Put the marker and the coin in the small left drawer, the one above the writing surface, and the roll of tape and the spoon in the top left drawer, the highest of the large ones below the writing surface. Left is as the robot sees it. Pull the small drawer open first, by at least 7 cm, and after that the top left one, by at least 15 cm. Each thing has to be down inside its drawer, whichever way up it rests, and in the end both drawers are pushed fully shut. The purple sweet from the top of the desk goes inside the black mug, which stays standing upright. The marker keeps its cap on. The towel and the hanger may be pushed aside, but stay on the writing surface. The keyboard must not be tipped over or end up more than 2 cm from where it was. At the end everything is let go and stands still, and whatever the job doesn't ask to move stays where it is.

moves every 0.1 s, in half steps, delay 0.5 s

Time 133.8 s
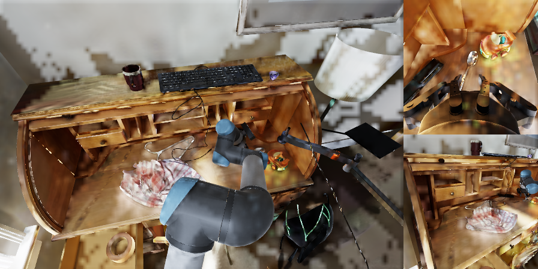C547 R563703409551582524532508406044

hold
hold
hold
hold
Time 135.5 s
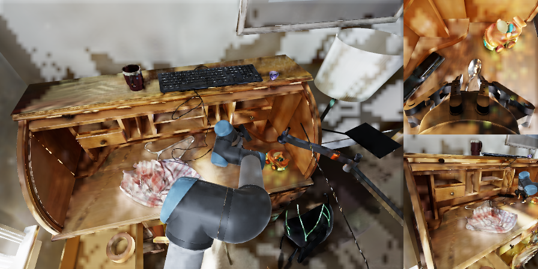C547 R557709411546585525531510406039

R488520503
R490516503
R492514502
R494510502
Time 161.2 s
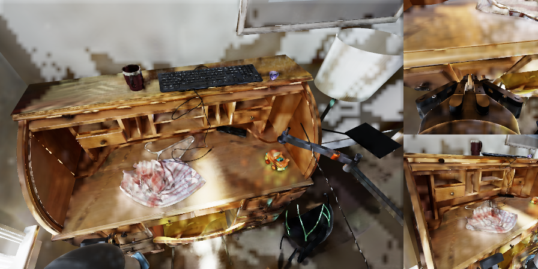C547 R394741312495570572600501507008

R503502490
R502502494
hold
hold
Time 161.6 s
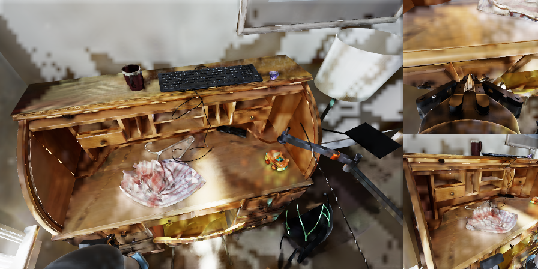C547 R394740311495570571600501507008

R507502490
R515502479
R513502479
R509492481502500500507
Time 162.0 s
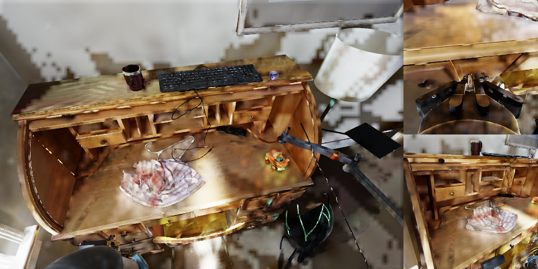C547 R394740310495570571600500506008

R505482482502500500507
R507476476502500500507
R505480482
R505480484500500500512
R505476486500500500511
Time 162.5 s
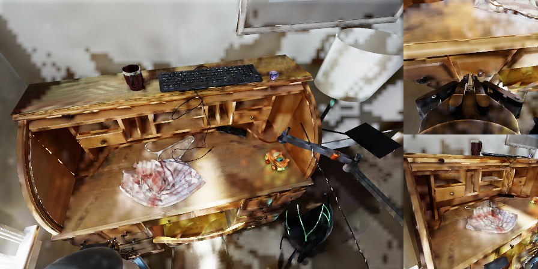C547 R396740307495570571600500506009

R505470484500500500510
R505474488
R505476488500500500511
R507474486500500500511
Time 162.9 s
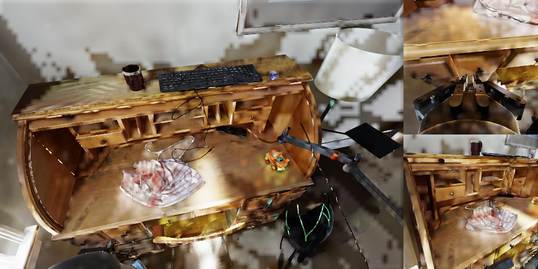C547 R397737303496569572600500506016

R507470484500500500510
R505476486
R505476486500500500511
R505476486500500500511
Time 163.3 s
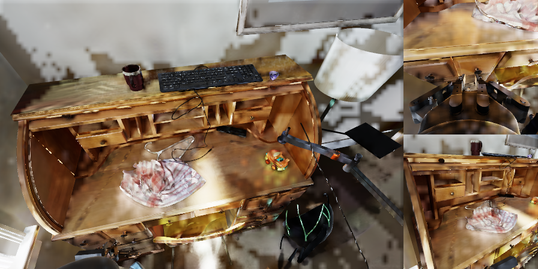C547 R399732301496569572600500506027

R507470484500500500510
R505476488
R505476486500500500511
R505476486500500500511
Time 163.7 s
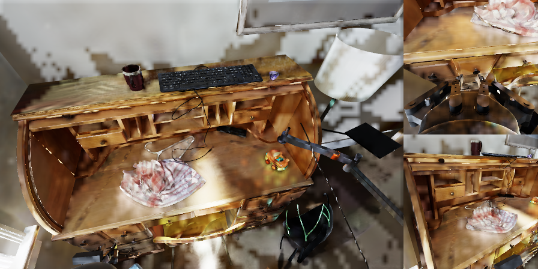C547 R400728298496569572600500506038

R507472484500500500511
R505476488
R504486492
R502496496
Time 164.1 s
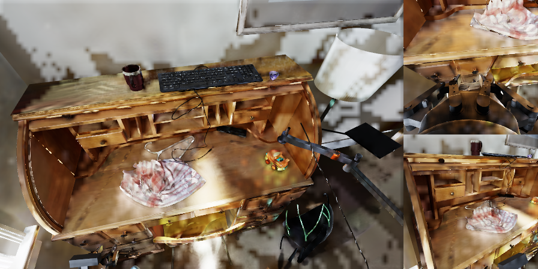C547 R401723296496569572600500506049

hold
hold
hold
R501496510
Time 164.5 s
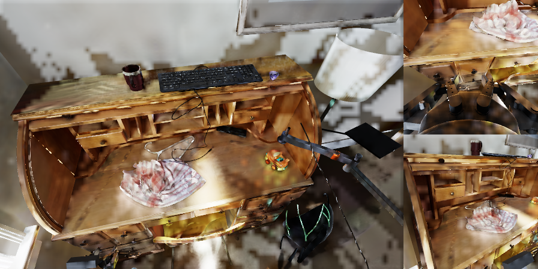C547 R401719294495569572600500506060

R502482538498500502500
R509460580496502504500
R522434623496504504500
R540408662498506506500
R568382690500508506500
R599354708500508508500
R635326714504508506500
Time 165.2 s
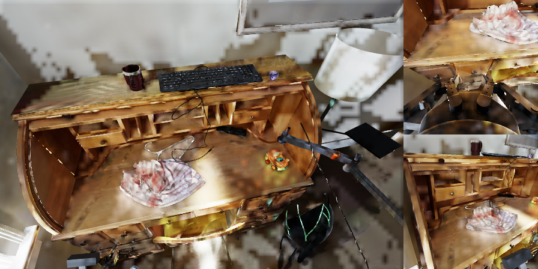C547 R402717297495570572600501506060

R598380636504504504500
R622366627506504504500
R660336628508504504500
R643352613508504504500
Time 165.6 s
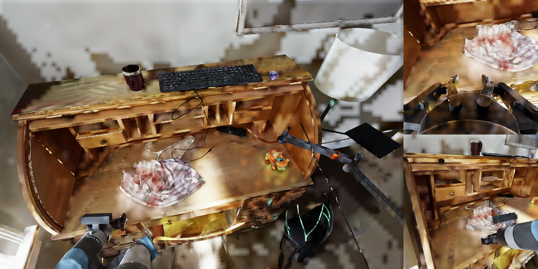C547 R411700327495570571600504502060

R656346589512504499500
R683322575514504497500
R664342562512504497500
R656348535512504497500
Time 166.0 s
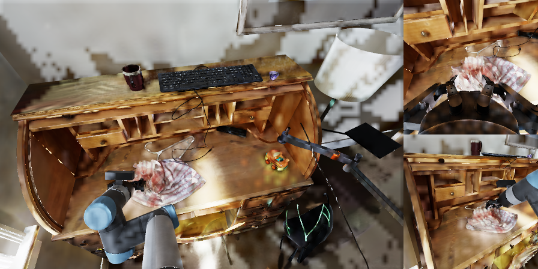C547 R432674355496568573600507499060

R667336516514504495500
R649354513514504495500
R628370492512504493500
R623372480512504493500
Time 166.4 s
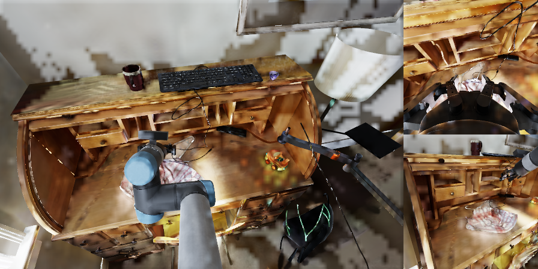C547 R464642373498563578600507497060

R648342467513506491500
R606384467509504491500
R565428476506502494500
R529468490
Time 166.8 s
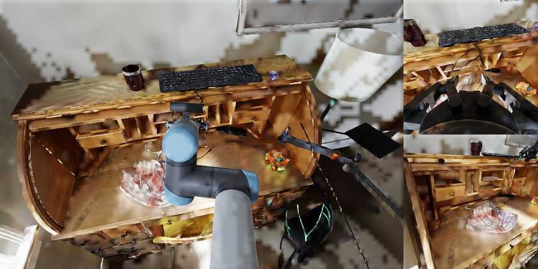C547 R490617376501557582600505495060

R508490498
hold
hold
hold
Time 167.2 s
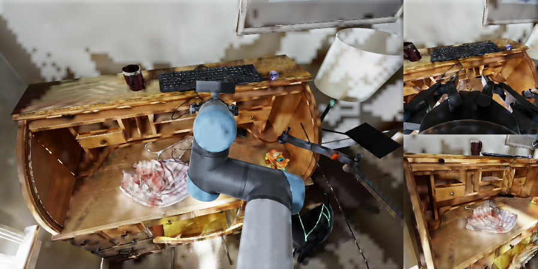C547 R511594371506551586600501492060

R506496506
R515492521
R533486542496500500500
R550482565494500500500
R567480582492500498500
R582480597492500498500
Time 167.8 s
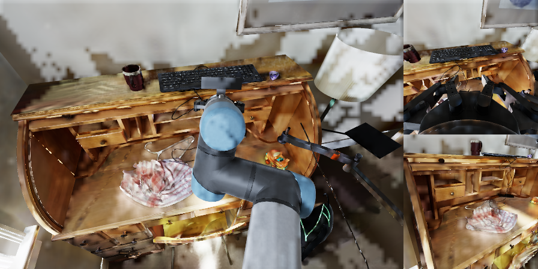C547 R514591370507550586600500492060

R595484606490500499500
R605490610488500501500
R613498609488498501500
R621506605488498501500
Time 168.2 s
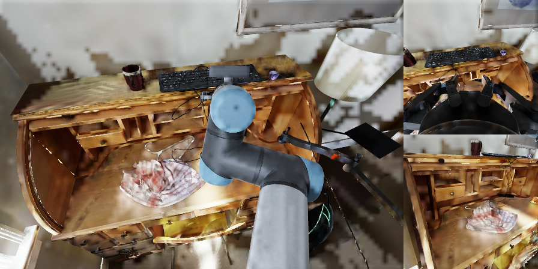C547 R520588378507552585600500492060

R622516599490498501500
R622524591490500503500
R617532579490500503500
R610536567490500503500
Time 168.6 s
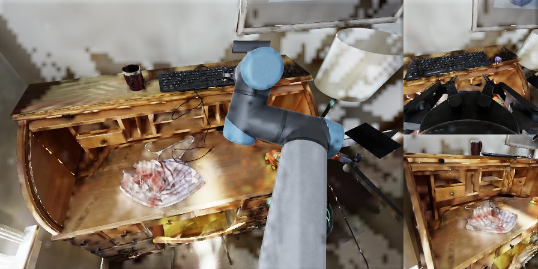C547 R537584397507557582600499492060

R599540554490498503500
R587540545492498502500
R572538534494500502500
R553532523
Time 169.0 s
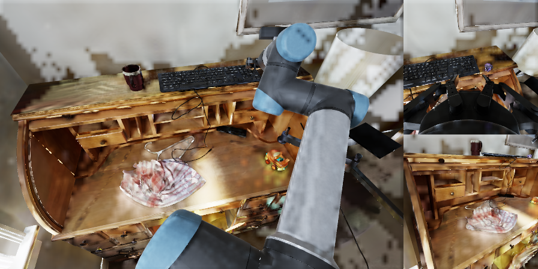C547 R561586416506562578600499493060

R533524514
R516518507
R506512504
R504510502
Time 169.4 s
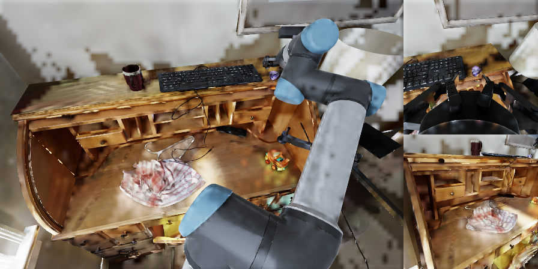C547 R575591423505566575600500494060

R504508502
R504508502
R502506502
R502504500
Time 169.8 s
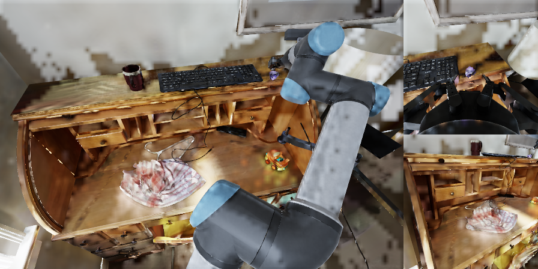C547 R580593425505566575600500494060

hold
hold
hold
hold
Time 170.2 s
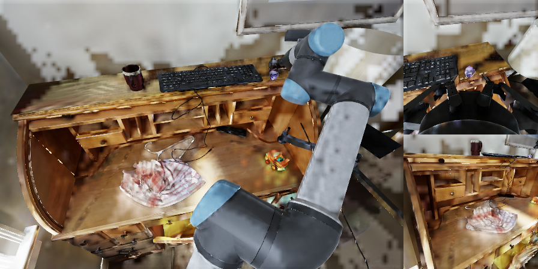C547 R581594425505566575600500494060

R499506510
R499514518
R499520524
R499520524
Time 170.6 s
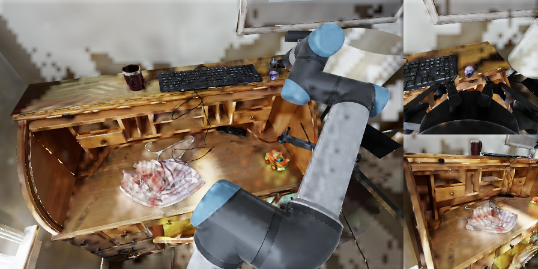C547 R581595425505567575600500494060

R498520526
R497520524
R497522524
R497522524
R497520524
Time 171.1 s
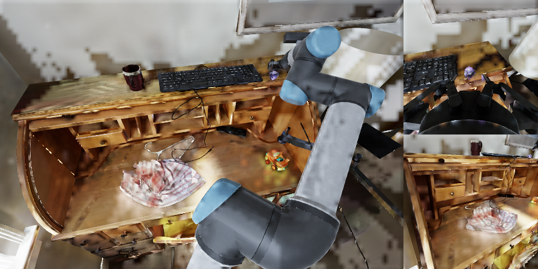C547 R581597428505566575600500494060

R497520520
R497518516
R497518516
R497516516
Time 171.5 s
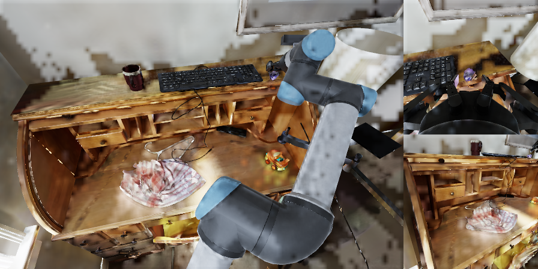C547 R582600432505566575600500494060

R497516516
R497518514
R497514512
R497512510
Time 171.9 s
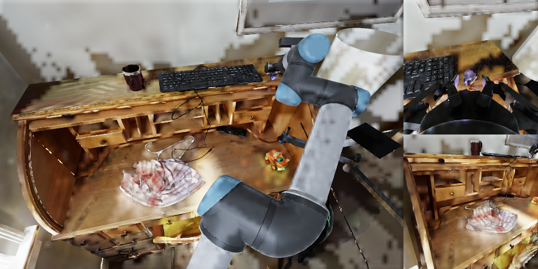C547 R582603436505566575600500494060

R496508508498500500494
R496508508498500500494
R496506506498500500492
R496506504
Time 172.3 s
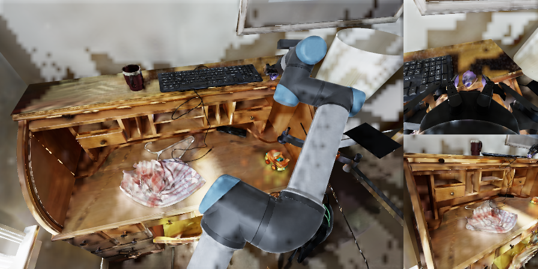C547 R582606438505566575600500494060

R496504502500500500492
R496504502500500500494
R496500502500500500488
R494498500500498500494
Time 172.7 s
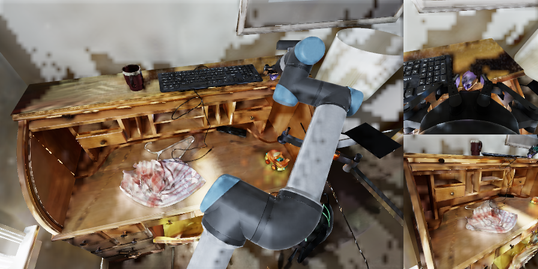C547 R582607439505567574600500494054

R496502500500500500484
R498502500500500500490
R500496500500500500460
R500496500500498500464
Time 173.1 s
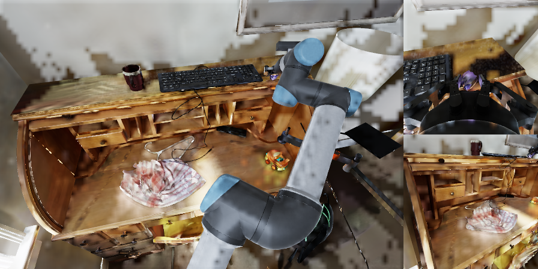C547 R582608440505567574600500494046

R500502502500500500464
R502504502500500500464
R502494496
R499484490
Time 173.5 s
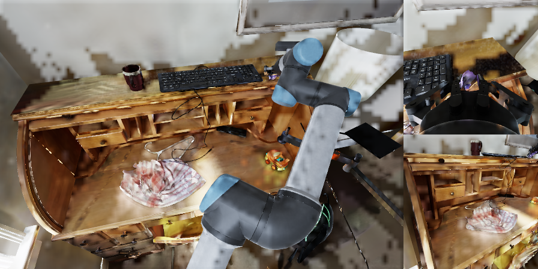C547 R581608440505567574600500494036

R501476484
R501470482
R501474484
R499472484
